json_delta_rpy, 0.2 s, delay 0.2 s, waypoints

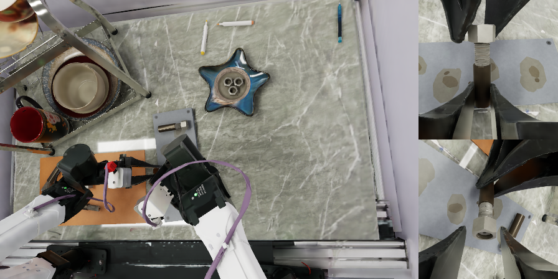R 284 -11 104, -8 71 -70, 66 56 50, 46. L 277 43 69, 7 -96 -28, -100 -8 4, 21. Camera 304 -194 707, 10 15 -98, 3 -99 -14

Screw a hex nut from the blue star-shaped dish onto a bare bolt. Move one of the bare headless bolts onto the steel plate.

{"right": {"position": {"x": -1.4, "y": -0.6, "z": -0.3}, "rotation": {"roll": 0.3, "pitch": 0.1, "yaw": 0.1}, "grip": 0.52}, "left": {"position": {"x": 0.9, "y": 0.3, "z": 0.2}, "rotation": {"roll": -0.3, "pitch": 0.1, "yaw": 0.0}, "grip": 0.00}}
